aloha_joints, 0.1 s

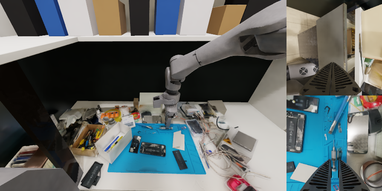R joints 23 -18 -134 -85 61 -41 41, 279 -113 284, 0 0 -100, 100 -1 0, 21. L joints 157 -3 -47 -117 -111 44 5, -129 440 195, 71 -3 -71, 71 -3 71, 0. Base. Camera -231 26 831, 84 1 -54, 1 -100 -1
[2.748, -0.053, -0.820, -2.048, -1.937, 0.773, 0.094, 0.00, 0.404, -0.314, -2.344, -1.480, 1.072, -0.715, 0.710, 0.17, 0.000, 0.000, 0.000]

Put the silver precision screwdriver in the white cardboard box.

[2.748, -0.053, -0.820, -2.048, -1.937, 0.773, 0.094, 0.00, 0.379, -0.291, -2.343, -1.458, 1.072, -0.711, 0.711, 0.18, 0.000, 0.000, 0.001]
